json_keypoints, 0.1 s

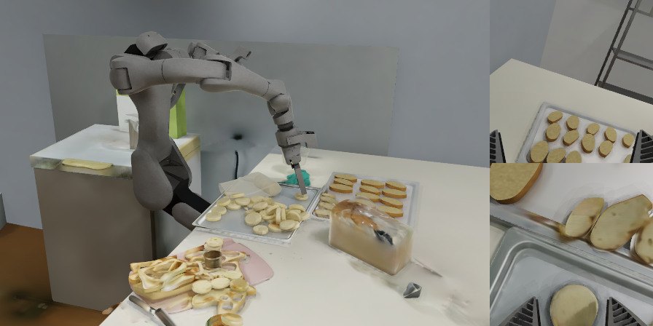R 538 114 44, 25 10 -96, 38 -92 0, 60. L 352 328 369, 94 0 -34, 11 -95 30, 119. Camera 972 -1659 803, -33 88 -34, 94 35 0
{"right": {"points": [508.2, 101.7, 160.0, 522.9, 151.4, 44.5, 553.6, 77.1, 44.4]}, "left": {"points": [239.7, 328.5, 410.1, 359.9, 262.6, 389.5, 344.8, 394.2, 348.2]}}

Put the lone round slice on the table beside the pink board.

{"right": {"points": [508.4, 100.8, 154.7, 522.7, 151.2, 39.2, 554.2, 75.3, 39.2]}}
